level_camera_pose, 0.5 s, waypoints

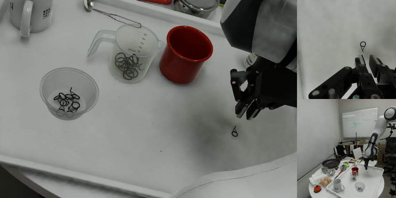R 360 646 533, -1 100 0, -100 -1 7, 16. Camera 705, 21 76 61, 97 -26 0
R590662383499600500400499507016

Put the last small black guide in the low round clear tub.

R590669383499600500400499507016
